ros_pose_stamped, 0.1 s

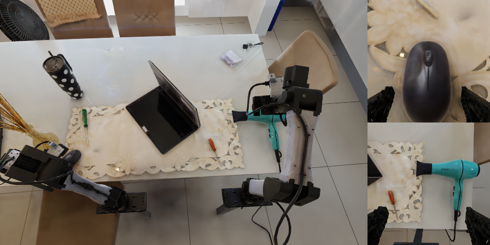R 276 -311 314, 45 0 -89, 2 -100 0, 94. L 189 538 39, 40 -31 -86, -60 -80 1, 83. Camera -123 21 996, 45 -3 -89, -5 -100 1
right_pose: {position: {x: 0.2763, y: -0.3108, z: 0.3137}, orientation: {x: -0.973, y: -0.009, z: -0.230, w: 0.000}}
right_gripper: {position: 0.0940}
left_pose: {position: {x: 0.1886, y: 0.5384, z: 0.0393}, orientation: {x: 0.916, y: -0.305, z: 0.245, w: 0.085}}
left_gripper: {position: 0.0829}

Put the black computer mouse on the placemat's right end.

right_pose: {position: {x: 0.2763, y: -0.3108, z: 0.3138}, orientation: {x: -0.973, y: -0.009, z: -0.230, w: 0.000}}
left_pose: {position: {x: 0.1921, y: 0.5336, z: 0.0136}, orientation: {x: 0.915, y: -0.312, z: 0.241, w: 0.086}}
left_gripper: {position: 0.0777}
